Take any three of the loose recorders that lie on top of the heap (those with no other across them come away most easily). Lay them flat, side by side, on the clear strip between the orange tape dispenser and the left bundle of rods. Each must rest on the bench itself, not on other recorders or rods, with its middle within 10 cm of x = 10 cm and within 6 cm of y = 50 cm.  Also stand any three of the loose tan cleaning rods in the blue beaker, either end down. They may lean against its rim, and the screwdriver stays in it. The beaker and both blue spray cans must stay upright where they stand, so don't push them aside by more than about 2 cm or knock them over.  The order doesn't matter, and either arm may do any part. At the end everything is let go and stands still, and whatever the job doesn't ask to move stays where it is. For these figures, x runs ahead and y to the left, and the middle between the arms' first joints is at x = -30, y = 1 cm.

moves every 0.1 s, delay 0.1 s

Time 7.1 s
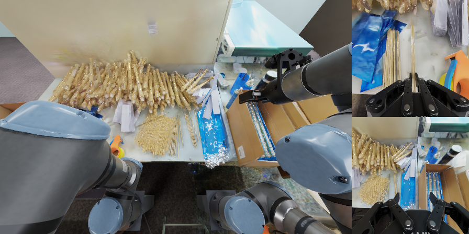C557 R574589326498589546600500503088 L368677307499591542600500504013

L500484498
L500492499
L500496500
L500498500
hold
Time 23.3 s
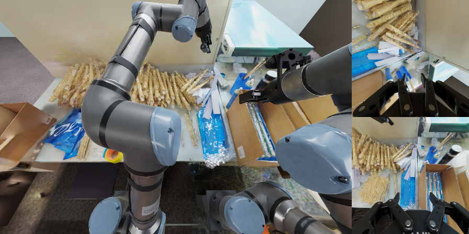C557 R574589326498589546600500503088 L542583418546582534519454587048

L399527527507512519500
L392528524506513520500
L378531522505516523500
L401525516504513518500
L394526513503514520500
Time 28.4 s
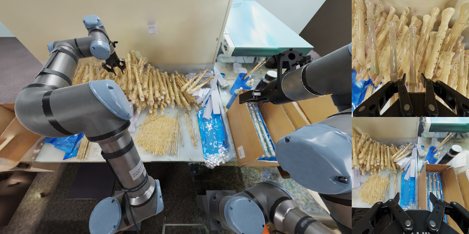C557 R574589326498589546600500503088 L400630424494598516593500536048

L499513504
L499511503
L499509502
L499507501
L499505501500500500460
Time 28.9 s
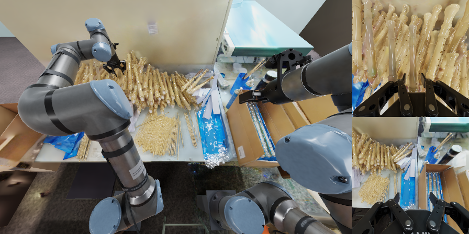C557 R574589326498589546600500503088 L400633425494598516593500536048

L499504501500500500460
L499504501500500500460
L500503501
L500503501500500500460
L500503501500500500474
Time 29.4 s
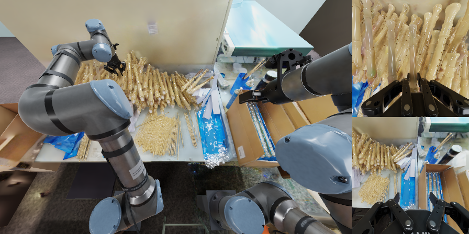C557 R574589326498589546600500503088 L400634425494598516593500536024

L501502500500500500478
L501502500499500500478
L501502500499500500478
L501502499
L501502499
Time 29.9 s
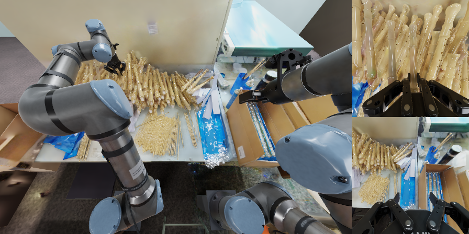C557 R574589326498589546600500503088 L399634425493598517593500536022

L501502499
L501502499
L501486495
L501470490500501500490
L501458478502502500490
L501448469505504501490
L500446459508506502490
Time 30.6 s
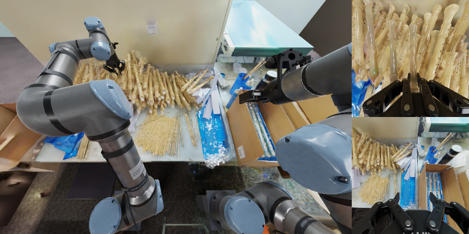C557 R574589326498589546600500503088 L399630423494598516594500535022

L501450452509507503490
L501461461508506503490
L501473472506504502490
L501483484503502501490
L501490492
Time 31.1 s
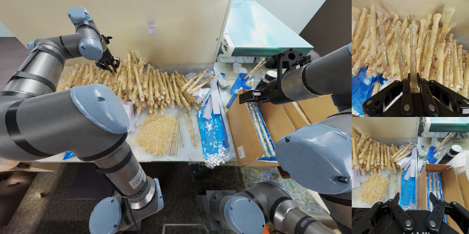C557 R574589326498589546600500503088 L399618412493597523595500530022

L500493496
L500494498
L500495498
L501497499
hold
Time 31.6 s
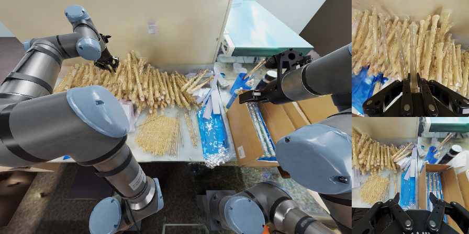C557 R574589326498589546600500503088 L399616410493597524596500529022

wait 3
L496500495
L487500480500502500490
L475499456500505500490
L462500429499507500490
L455503402499510500490
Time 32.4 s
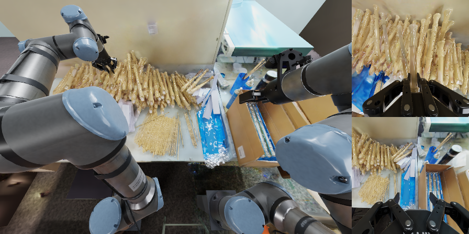C557 R574589326498589546600500503088 L397615406493597524596500528022

L455508381499512500490
L466508402499510500490
L473514394500510500490
L481520391500510500490
L488527386501511500490
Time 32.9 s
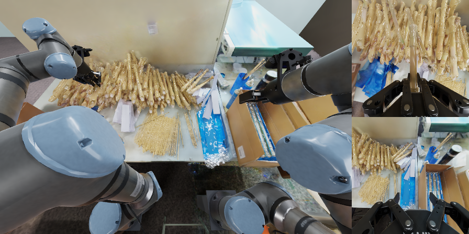C557 R574589326498589546600500503088 L385617376496597524598500518022

L495531389501511500490
L501531403502510500490
L504527427502508500490
L504519452501505500490
L503512473501503500490
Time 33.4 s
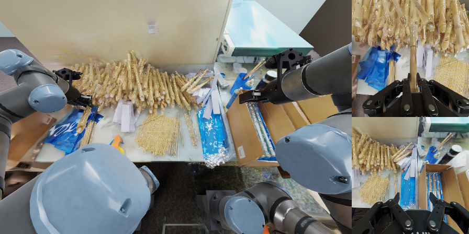C557 R574589326498589546600500503088 L383624346498597525600500507022

L501507486
L500504493
L500502497
L500502499
hold
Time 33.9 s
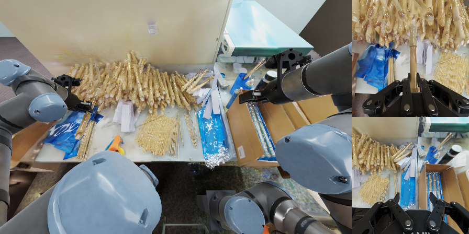C557 R574589326498589546600500503088 L384626340499597526600500506022

hold
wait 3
L498507501
L494525504
L490552507
L487581509
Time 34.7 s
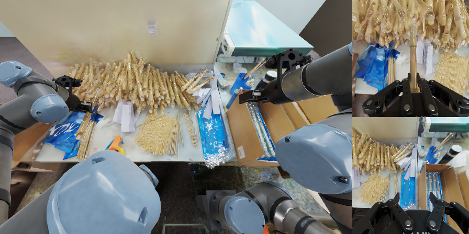C557 R574589326498589546600500503088 L383629341499596526600500505022

L488606507
L493621502
L501626495
L508619489
L513603485
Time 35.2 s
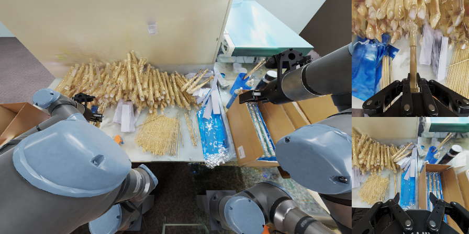C557 R574589326498589546600500503088 L380659343499596526600500505022

L514578485
L511551488
L507529492
L504515496
L502507498
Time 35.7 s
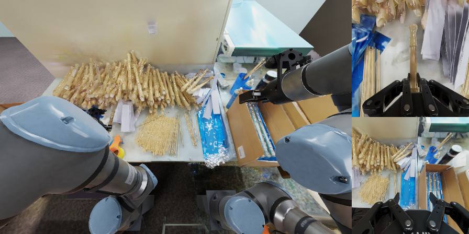C557 R574589326498589546600500503088 L383681339499596526600500505022

L501504499
L501502499
hold
hold
hold
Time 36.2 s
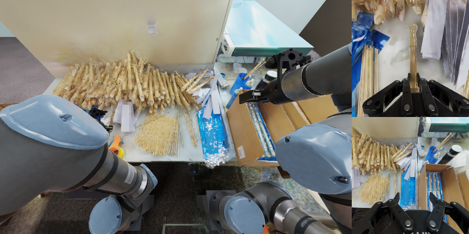C557 R574589326498589546600500503088 L384682339499597526600500505022

hold
L499504500
L499508500
L499510500
L500512500
L500511500
L500509501
L500507501
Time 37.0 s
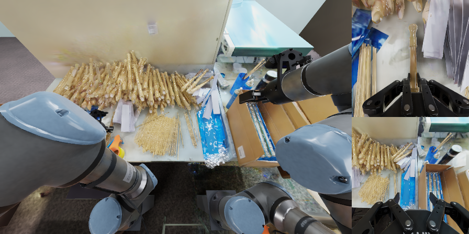C557 R574589326498589546600500503088 L384685338499597526600500505022

L500505501
L500503500500500500514
L500502500500500500508
L501501500500500500508
L501501500500500500508
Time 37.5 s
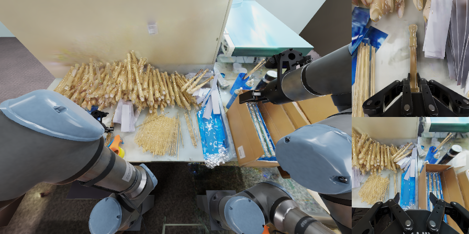C557 R574589326498589546600500503088 L383687339499597526600500506022

L501501500500500500508
hold
hold
hold
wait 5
L500478503500499500516
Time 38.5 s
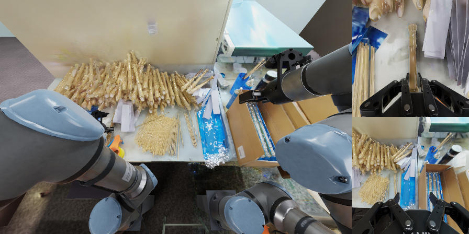C557 R574589326498589546600500503088 L384687339499597526600500506030

L500456507500499500516
L500438519499496500516
L500427530499494500516
L501424540499492500509
L502422546499491500500
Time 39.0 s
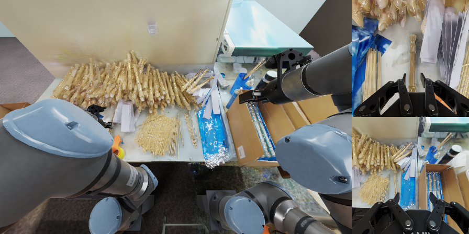C557 R574589326498589546600500503088 L384675342499597525600499508046

L502440537499493500500
L502441540499492500500
L502441544499492500500
L503439552499491500500
L503437559499490500500
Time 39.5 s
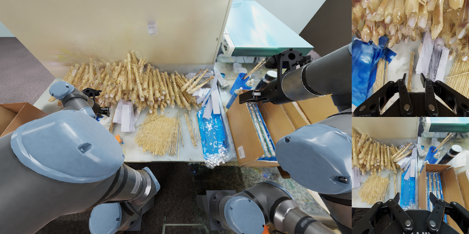C557 R574589326498589546600500503088 L384656355497597524599499517046

L504439565499490500500
L504441569499489500500
L504444572499489500500
L504447575499489500500
L504449576499490500500
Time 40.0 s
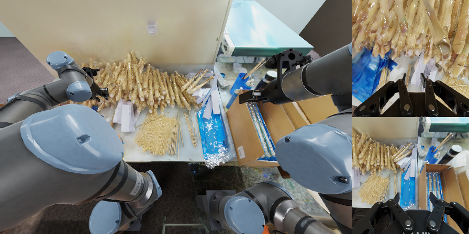C557 R574589326498589546600500503088 L385638374494597523596500527046

L503462558499492500500
L503462559499493500500
L503462560499492500500
L504458566499491500500
L504455572499491499500
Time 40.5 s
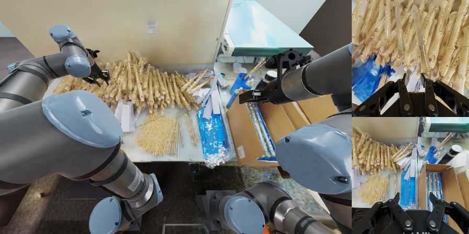C557 R574589326498589546600500503088 L386625394492597521593500536046

L504453575499490499500
L503464558499493499500
L503475539499495500500
L502486522499497500500
L501493511
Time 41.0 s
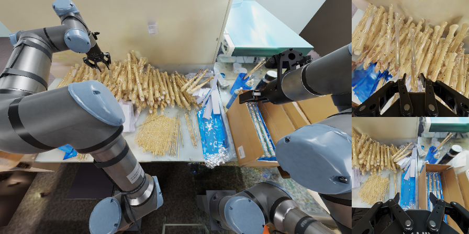C557 R574589326498589546600500503088 L387613413491598519590500543046

L501497505
L500499502
hold
hold
hold
